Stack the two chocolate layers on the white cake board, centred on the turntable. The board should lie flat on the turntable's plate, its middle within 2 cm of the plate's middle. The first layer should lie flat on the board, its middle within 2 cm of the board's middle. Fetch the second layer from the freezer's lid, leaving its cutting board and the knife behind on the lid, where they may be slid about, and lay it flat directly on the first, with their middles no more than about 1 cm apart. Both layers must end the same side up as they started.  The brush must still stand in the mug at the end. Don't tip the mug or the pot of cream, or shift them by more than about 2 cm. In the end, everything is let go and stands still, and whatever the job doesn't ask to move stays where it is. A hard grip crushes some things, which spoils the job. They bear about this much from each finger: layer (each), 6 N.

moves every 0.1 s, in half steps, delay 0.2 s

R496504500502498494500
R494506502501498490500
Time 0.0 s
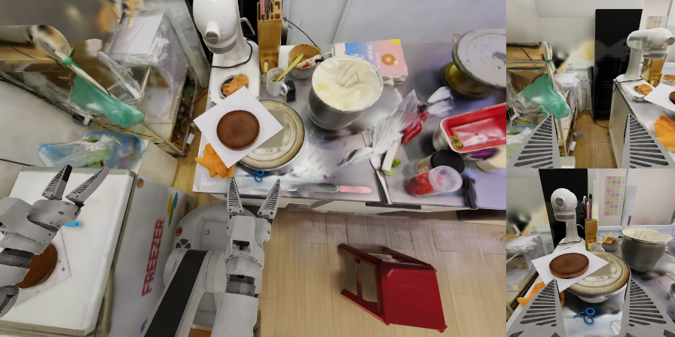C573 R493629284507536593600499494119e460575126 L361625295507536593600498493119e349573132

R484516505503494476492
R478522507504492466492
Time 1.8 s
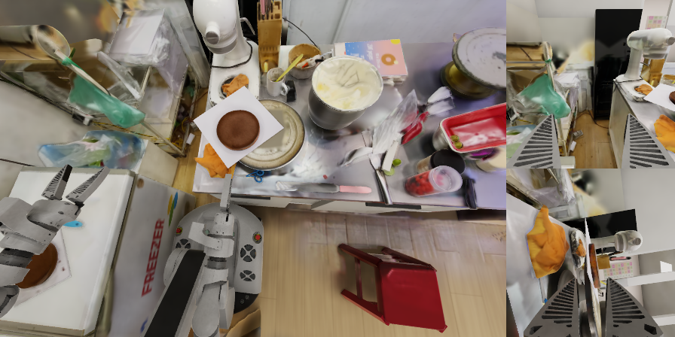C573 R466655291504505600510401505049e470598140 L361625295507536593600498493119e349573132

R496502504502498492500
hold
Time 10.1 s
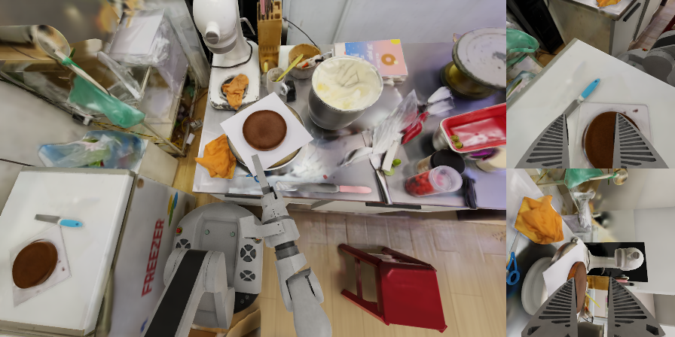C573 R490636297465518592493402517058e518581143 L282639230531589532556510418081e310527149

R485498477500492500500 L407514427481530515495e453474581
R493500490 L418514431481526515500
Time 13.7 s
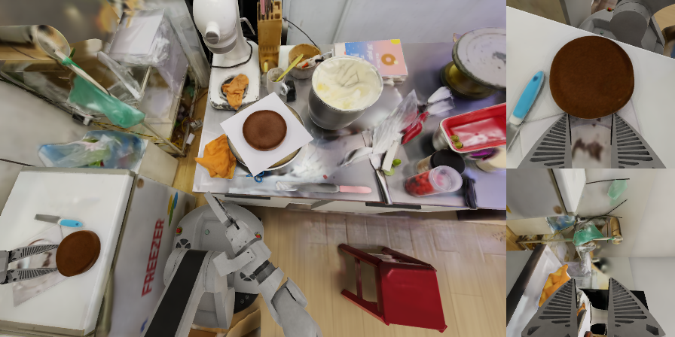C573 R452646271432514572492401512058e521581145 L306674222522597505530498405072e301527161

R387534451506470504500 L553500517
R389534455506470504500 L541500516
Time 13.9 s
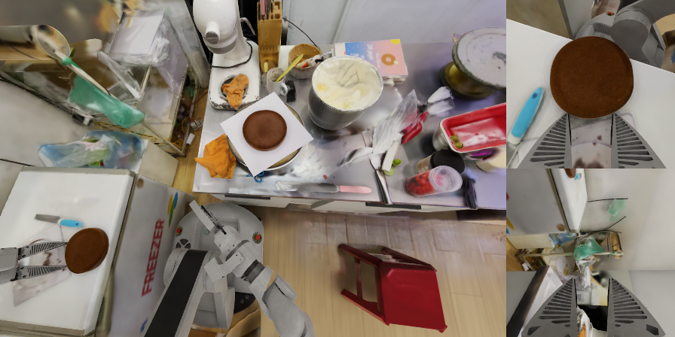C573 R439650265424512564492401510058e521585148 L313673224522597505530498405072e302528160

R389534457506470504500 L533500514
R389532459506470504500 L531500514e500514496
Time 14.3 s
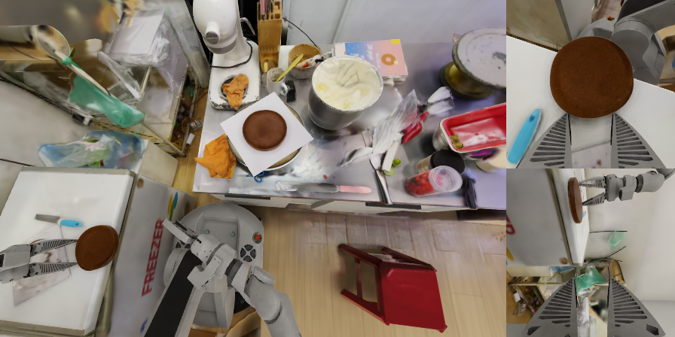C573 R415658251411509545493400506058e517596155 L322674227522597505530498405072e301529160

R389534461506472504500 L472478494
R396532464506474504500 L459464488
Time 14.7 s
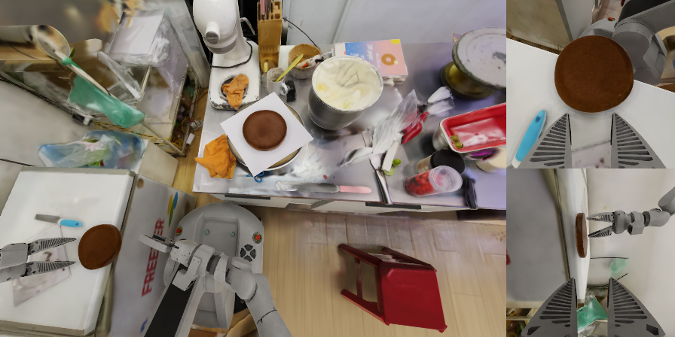C573 R391666239403505525496400502058e508608163 L320670227522597506530499404072e303528158

R426530468502486504500 L471428484
R440524476502490504500 L479432485
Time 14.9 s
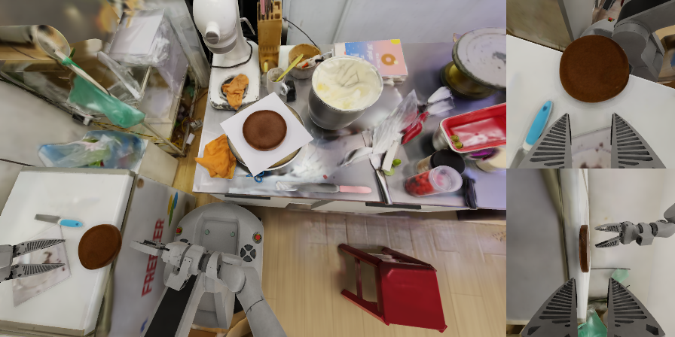C573 R382669234402503517497400501056e503612167 L316664227521597506530499405072e305524155

R461518484502494502500 L487454489
R476510495 L491472491
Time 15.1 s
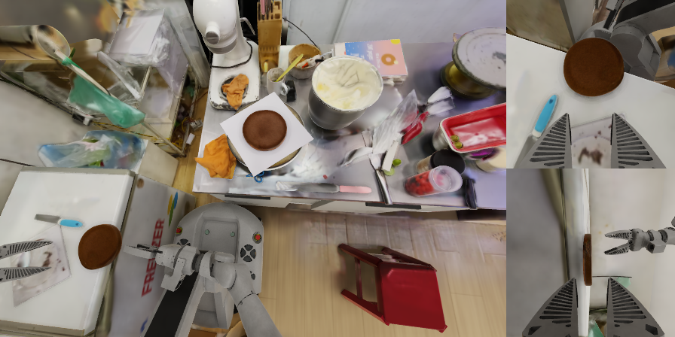C573 R375672229401502512498400500054e498615170 L313656226521598506530499405072e308520153

R490506501 L498486494
R496502502 L500496494
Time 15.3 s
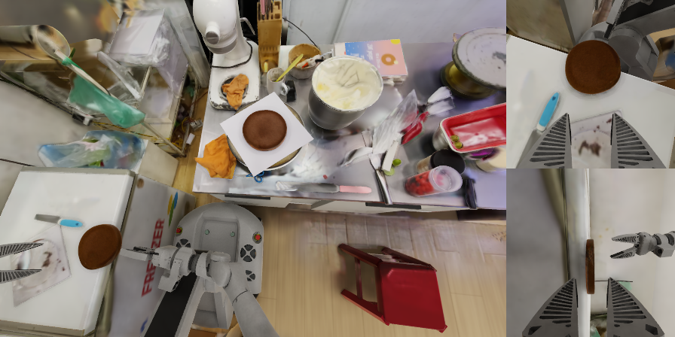C573 R371674228401501510499400500054e495616171 L312652225521598506530499405072e310518151

L502498496
hold
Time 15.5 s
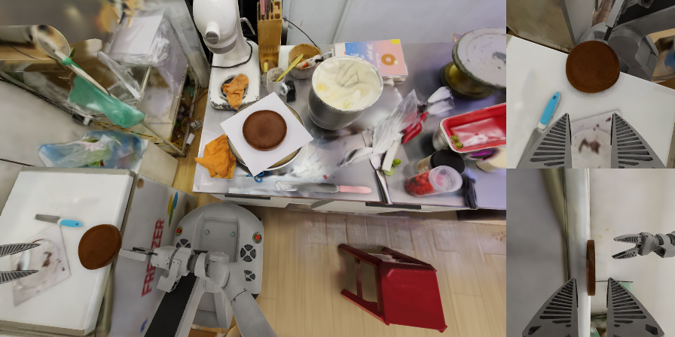C573 R370674227401501510499400500054e495617171 L312651225521598506530499405072e311517151

hold
hold
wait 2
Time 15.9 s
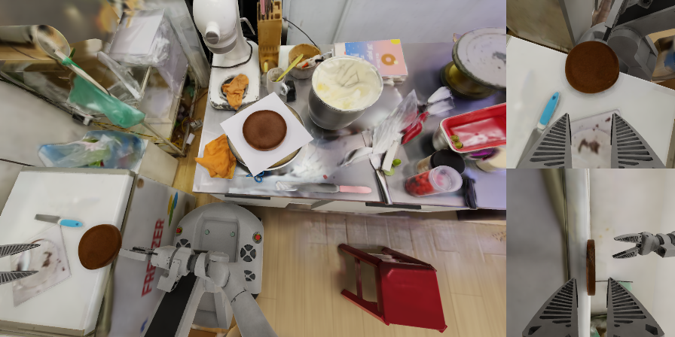C573 R370674228401501510499400499054e494617171 L312651224521598505530499405072e311517151

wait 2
R488502501
R474504500
R456504503
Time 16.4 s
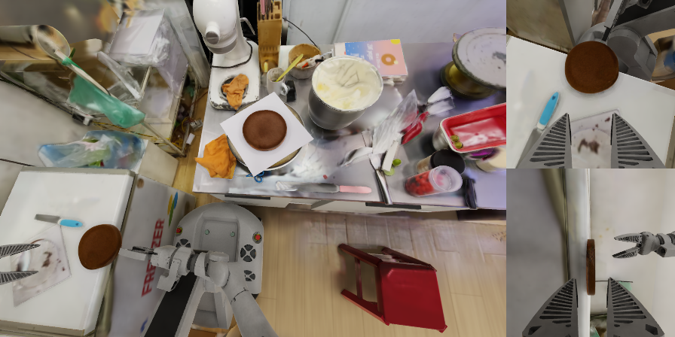C573 R370674228401501511499400499054e494617172 L312651224521598505530499405072e311517151

R442504503
R440500508
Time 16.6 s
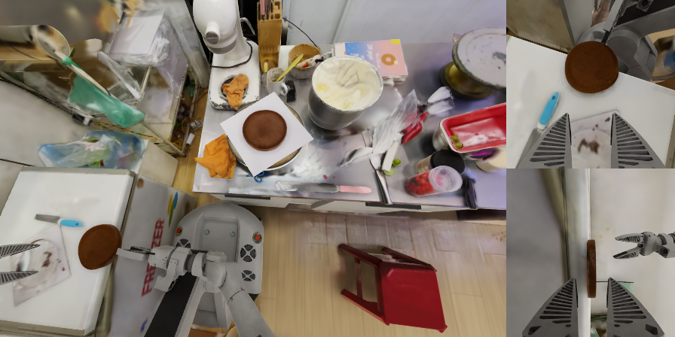C573 R367675228401501510499400499054e492617172 L312651224521598505530499405072e311517151

R446498509
R452498509
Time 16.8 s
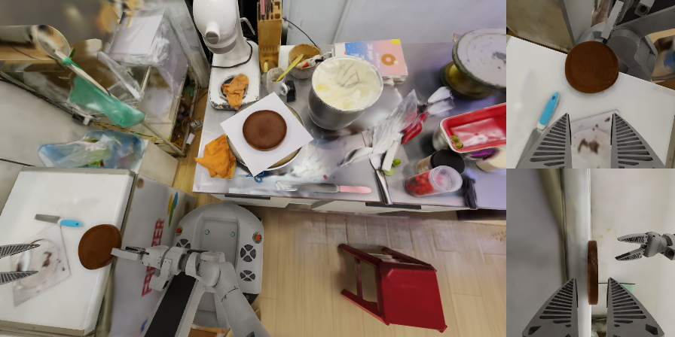C573 R361675228401501510499400500054e488619173 L312651224521598505530499405072e311517151

R454500509
R464500506
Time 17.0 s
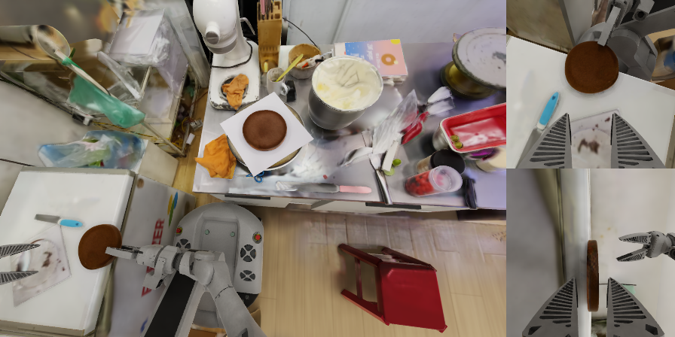C573 R356675228401501511499400499054e485619174 L312651224521598505530499405072e311517151

R472500506
R486500503500498500470
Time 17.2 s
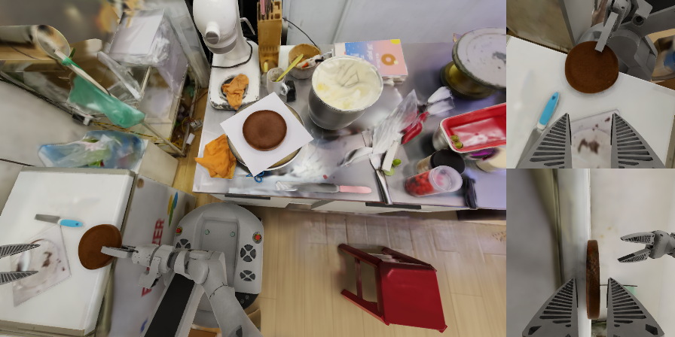C573 R351675229401501511499400499054e482620175 L312651224521598505530499405072e311517151

R496500502500498500470
R500502498500500500488
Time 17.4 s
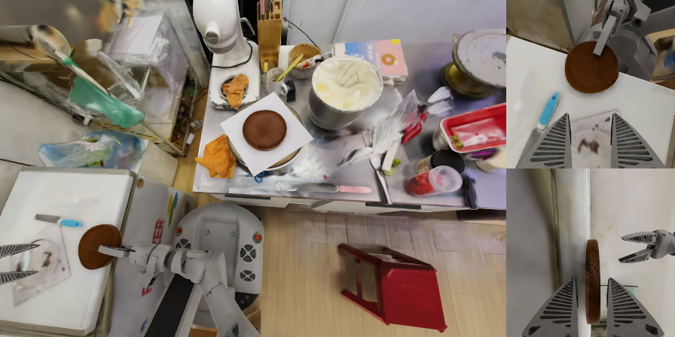C573 R349675230401501511499400499045e480620175 L312651224521598505530499405072e311517151

R500502496
hold
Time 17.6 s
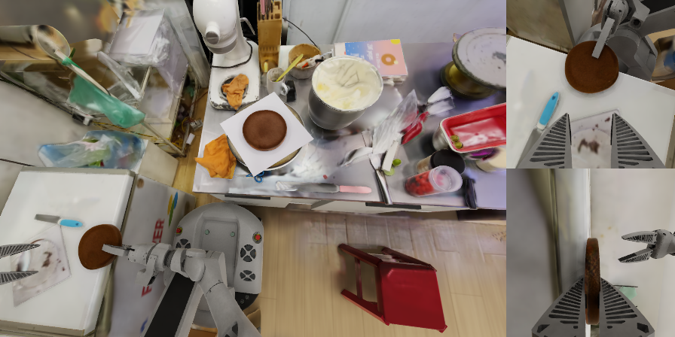C573 R349675230401501510499400499022e480620176 L312651224521598505530499405072e311517151

R500500494
R500500496
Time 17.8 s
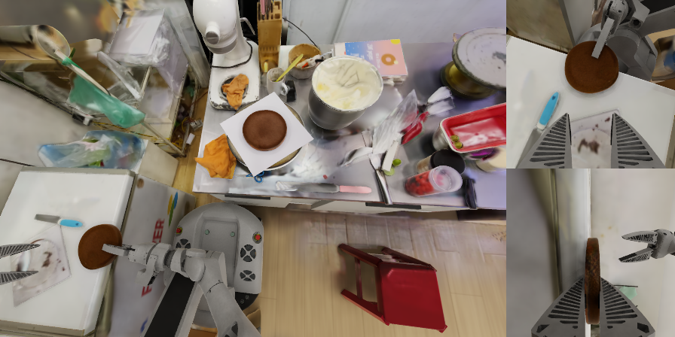C573 R349675230401501510499400499023e480620176 L312651224521598505530499405072e311517151

R500486496
R502474498
R506458500
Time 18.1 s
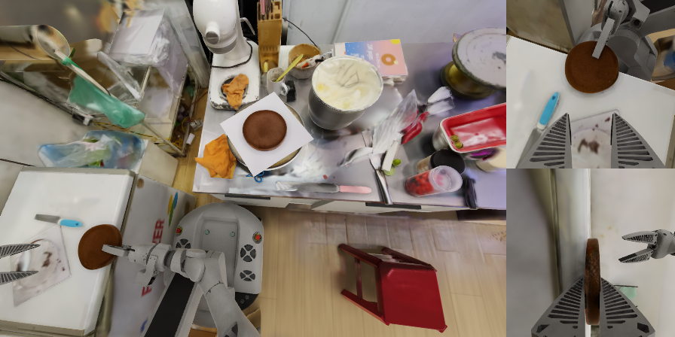C573 R349675230401501510499400499023e480620175 L312651224521598505530499405072e311517151

R508446502
R508450498
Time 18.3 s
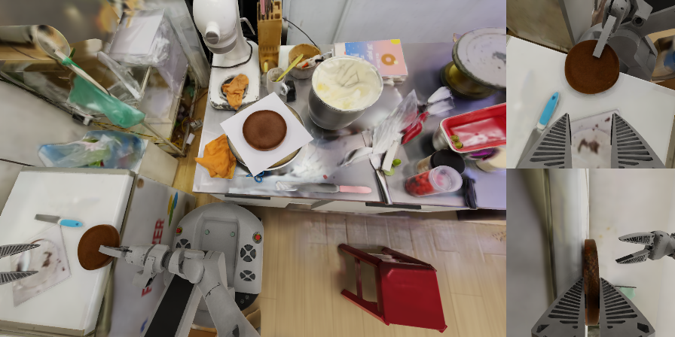C573 R349671230401501510499400499023e481620174 L312651224521598505530499405072e311517151

R506462498
R506482498
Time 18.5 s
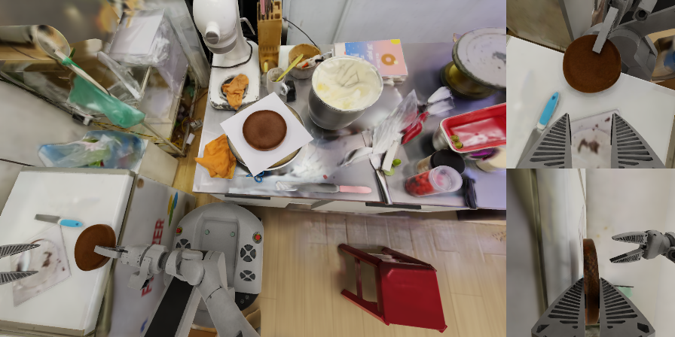C573 R349666230401501510499400499023e483619172 L312651224521598505530499405072e311517151

R504494500
hold
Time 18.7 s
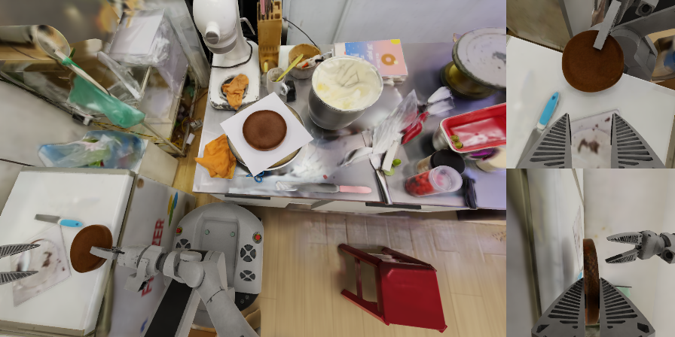C573 R349663229401501510499400499023e485618170 L312651224521598505530499405072e311517151

R502500504
R502500504
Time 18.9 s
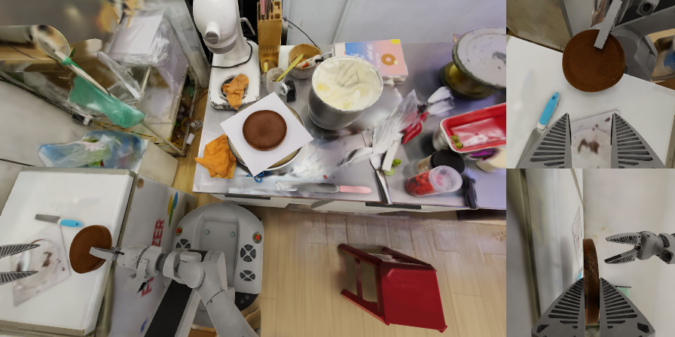C573 R349663229401501510499400499023e485618170 L312651224521598505530499405072e311517151

R502500504
hold
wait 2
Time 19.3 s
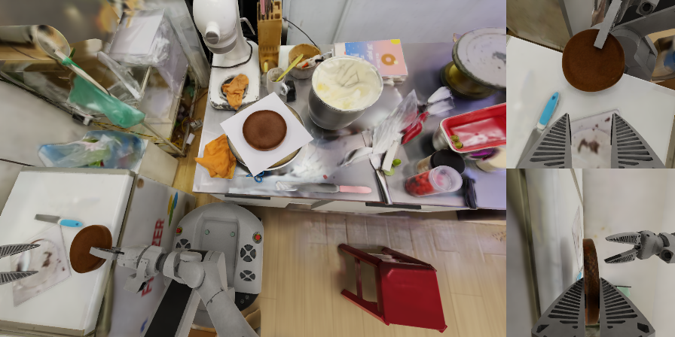C573 R350663229401501510499400499023e485618170 L312651224521598505530499405072e311517151

R510496507
R521494513500504500500
R544486529500510500500
R565478540500514500500
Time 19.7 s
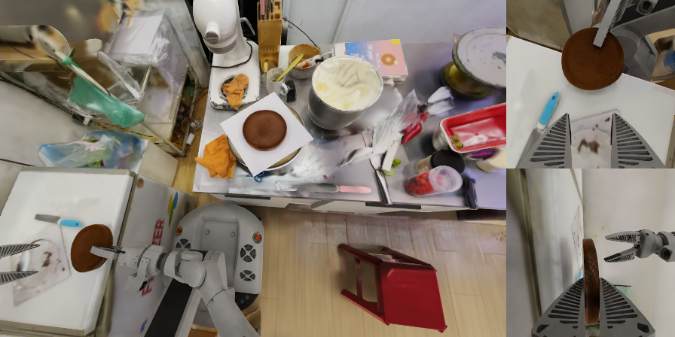C573 R351662231401501511499400499023e486618170 L312651224521598505530499405072e311517151

R583474551500516500500
R593472554500518500500
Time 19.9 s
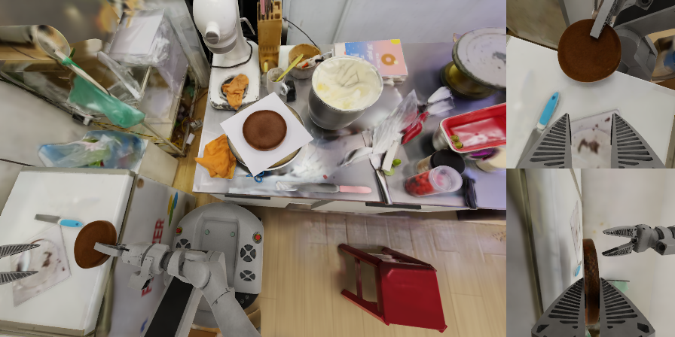C573 R356660235401501515499400499023e489617169 L312651224521598505530499405072e311517151

R598472558500520500500
R598470556500520500500
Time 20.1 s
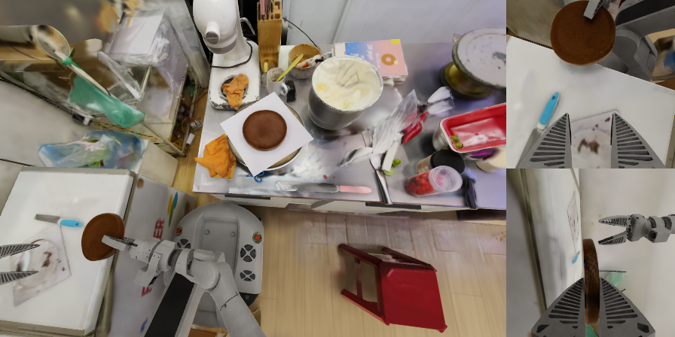C573 R365657241402501521499400499023e494615166 L312651224521598505530499405072e311517151

R598470556500518500500
R598468556500518500500
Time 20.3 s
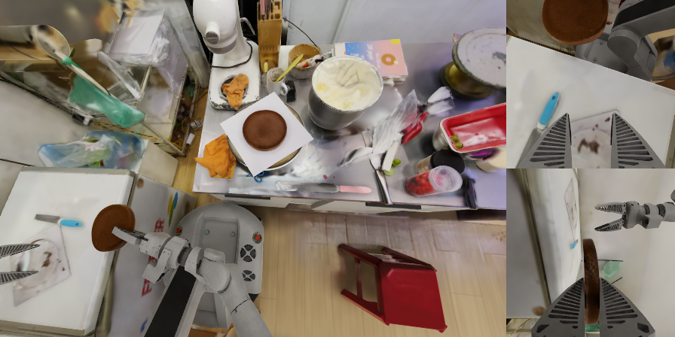C573 R375654248404501528499400499023e499612164 L312651224521598505530499405072e311517151

R598468556500520500500
R595468554498520500500
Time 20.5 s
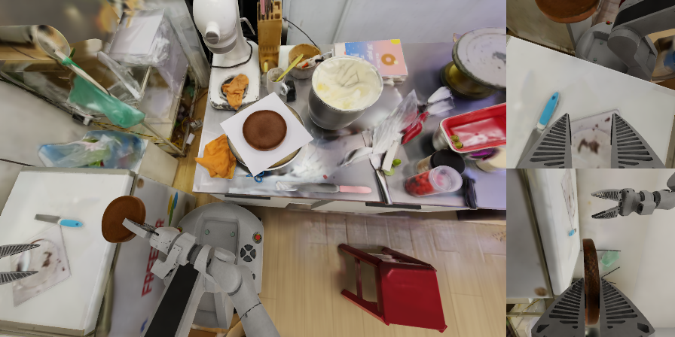C573 R386651255406501535499400499023e504609163 L312651224521598505530499405072e311517151

R596470556498518500500
R596472556500518498500
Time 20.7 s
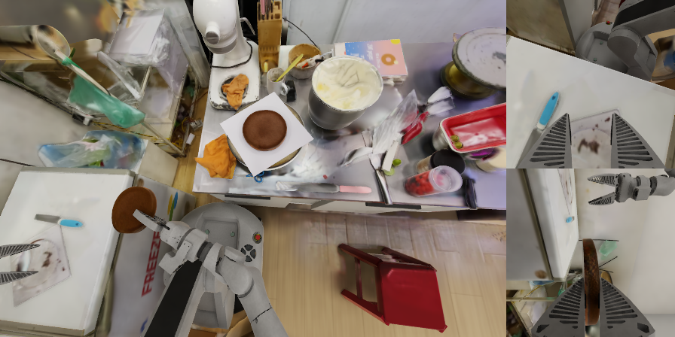C573 R396647262409501542499400499023e508606161 L312651224521598505530499405072e311517151

R596472558500520498500
R596472556500520500500
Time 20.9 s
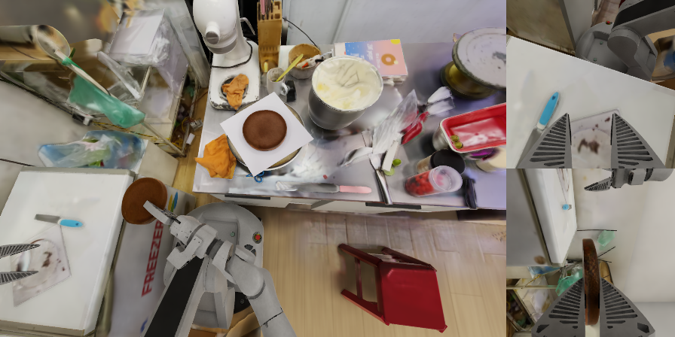C573 R406644268412501548499400500023e512603160 L312651224521598505530499405072e311517151

R596476556498520500500
R596476558498520500500
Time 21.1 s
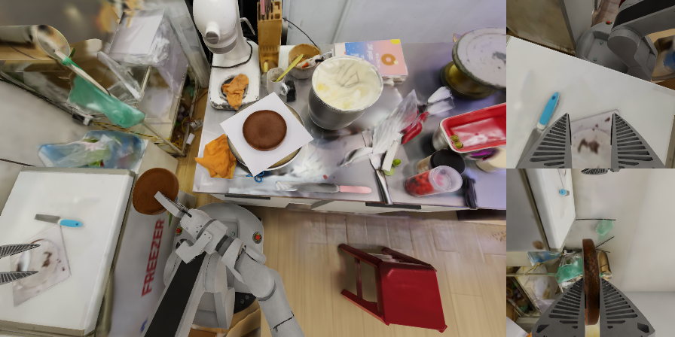C573 R417640275416501554499400500023e515601159 L312651224521598505530499405072e311517151

R594482558500518500500
R594486558500518498500
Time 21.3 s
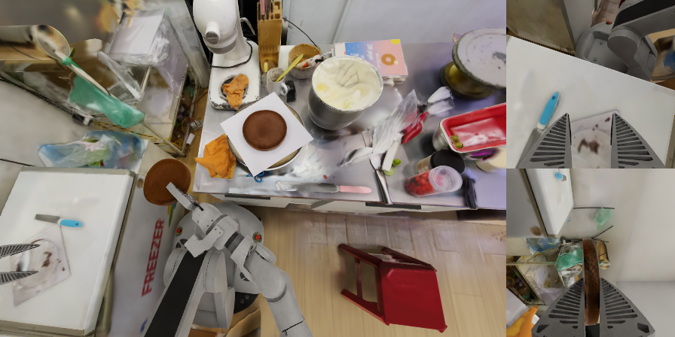C573 R427637282420501560499400500023e517598159 L312651224521598505530499405072e311517151

R598492560498520498500
R598498560498520500500
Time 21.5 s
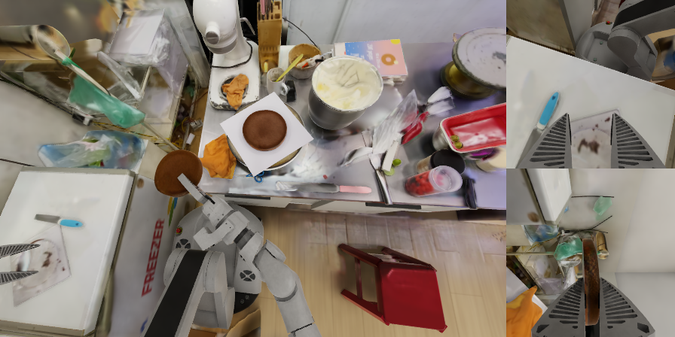C573 R437635288424501565499400500023e519597159 L312651224521598505530499405072e311517151

R598504560498520498500
R598502564500520498500
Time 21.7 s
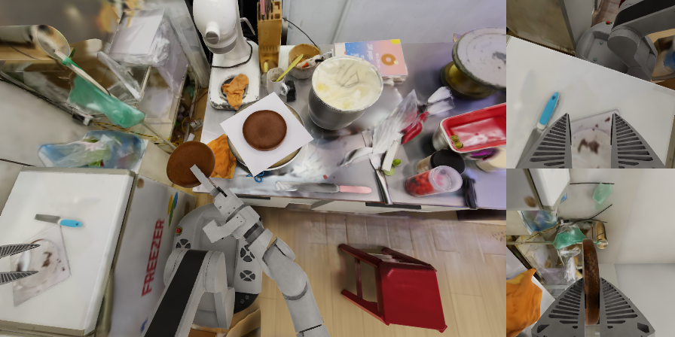C573 R446634294429501570499400501023e520596160 L312651224521598505530499405072e311517151

R596504566500520498500
R598504566500520498500
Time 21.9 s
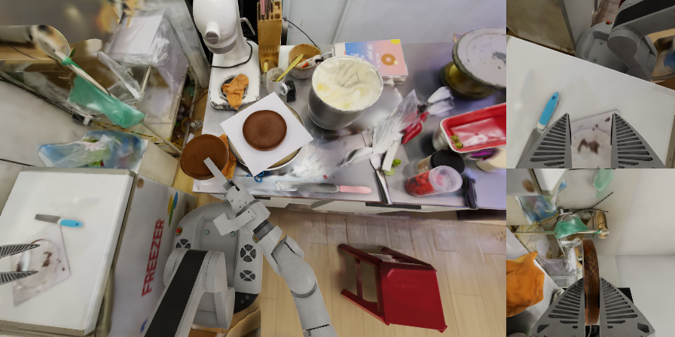C573 R456634300434502575499400502023e521596161 L312651224521598505530499405072e311517151

R600504568500520498500
R600504568500520498500
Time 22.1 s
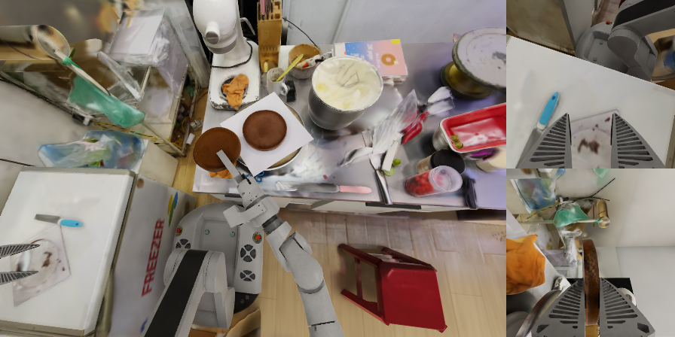C573 R466635307439503579498400502023e521597163 L312651224521598505530499405072e311517151

R600502568500520498500
R600502568500520498500
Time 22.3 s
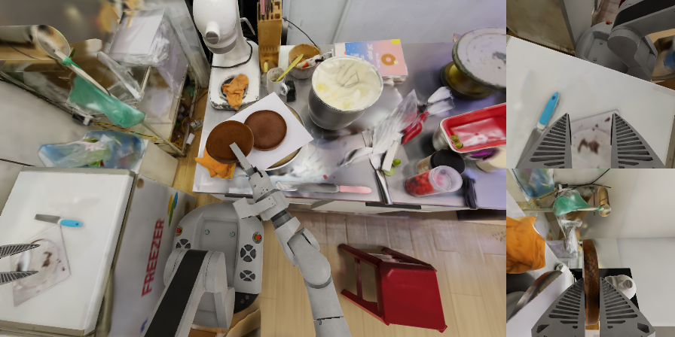C573 R476636313445503583498400503023e522598165 L312651224521598505530499405072e311517151

R592502563500518498500
R581500555502518498500
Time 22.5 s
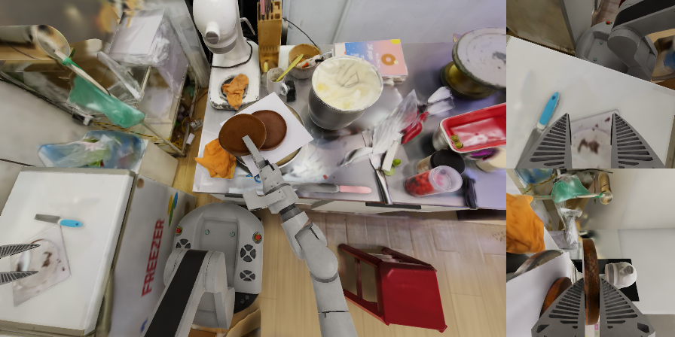C573 R485636320450504587498400504023e522600168 L312651224521598505530499405072e311517151

R556498539502512498500
R536498526500508500500
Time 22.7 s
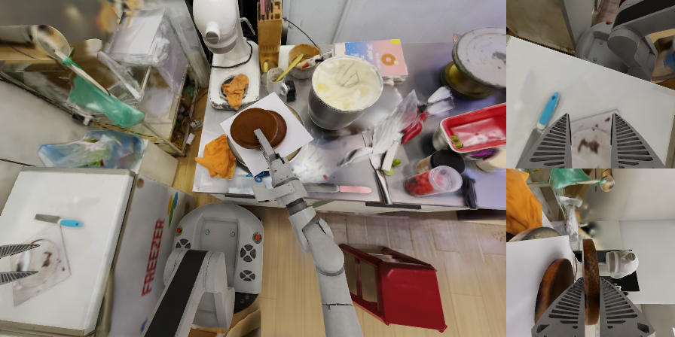C573 R494637325456505590498400504023e522601171 L312651224521598505530499405072e311517151

R515500513
R506500506
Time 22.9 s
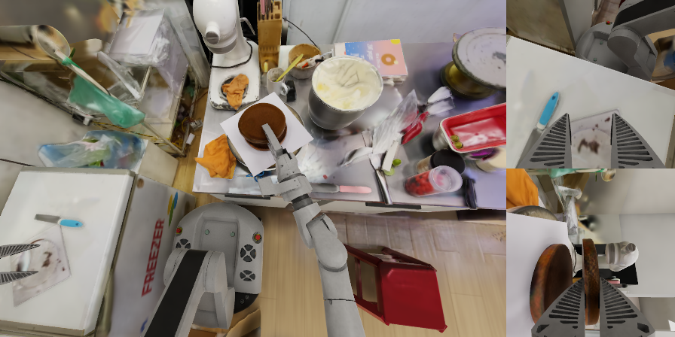C573 R499636329459504591498400504023e522602173 L312651224521598505530499405072e311517151

R504502502
hold
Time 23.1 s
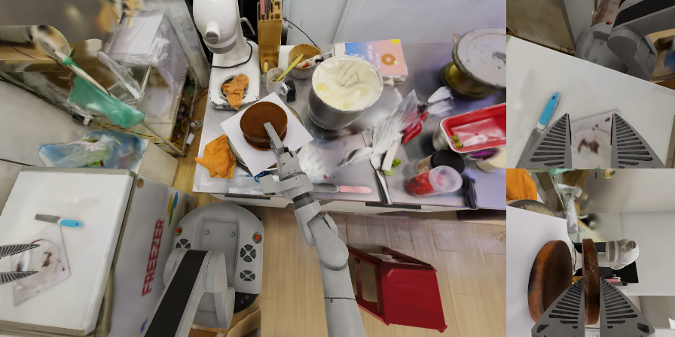C573 R500636330460505591498400504023e522602173 L312651224521598505530499405072e311517151

hold
hold
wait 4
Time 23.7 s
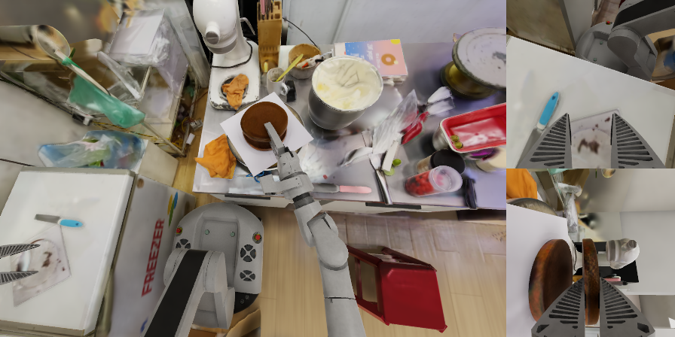C573 R500637330460505592498400504023e522602173 L312651224521598505530499405072e311517151

R500504500
R498510500
R498520498498500498500
R498526498
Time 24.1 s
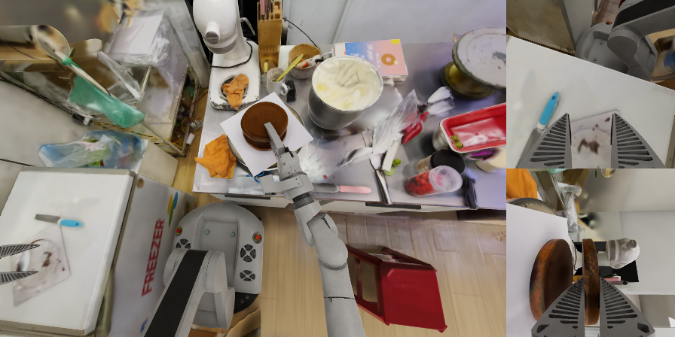C573 R500637330460504592498400504023e522603173 L312651224521598505530499405072e311517151

R498516500496500496515
R500502504494500496515
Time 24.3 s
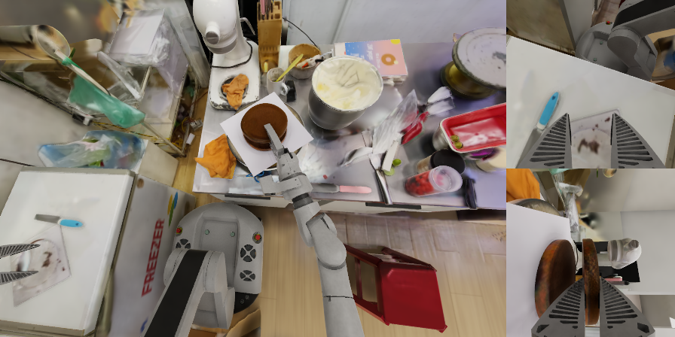C573 R500639330460505592498400505023e522603174 L312651224521598505530499405072e311517151

R500492502492500496526
R498490500490498497520
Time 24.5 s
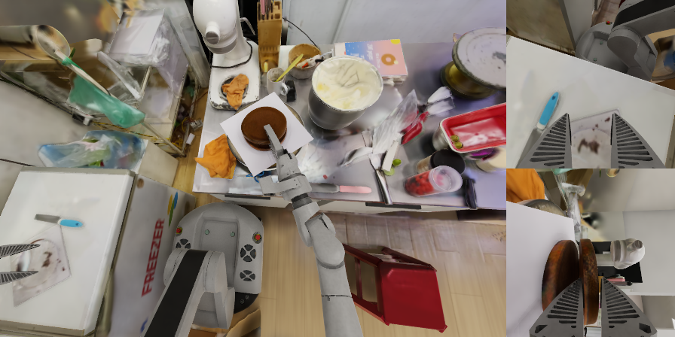C573 R500641330461507592497400506033e522603174 L312651224521598505530499405072e311517151

R496490500490498497528
R496490500490498495520
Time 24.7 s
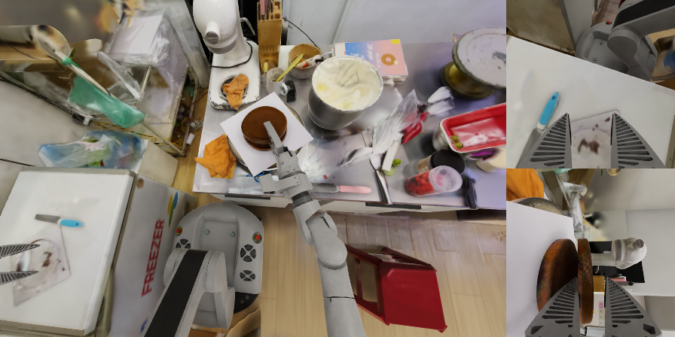C573 R500639331461510591496401509050e523602173 L312651224521598505530499405072e311517151

R498492496492500496525
R500492492492500496517
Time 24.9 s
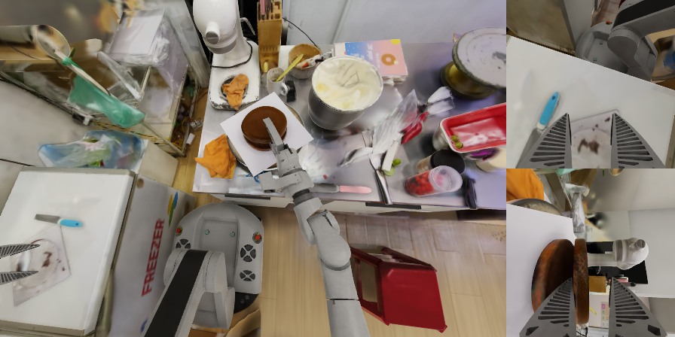C573 R500638331461514591495401512068e524600173 L312651224521598505530499405072e311517151

R507498478494500498509
R510502463
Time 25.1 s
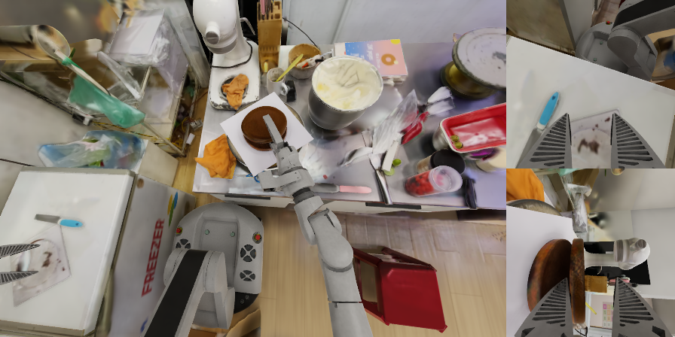C573 R500637331461516591493401515083e525599172 L312651224521598505530499405072e311517151

R509506453
R509506451
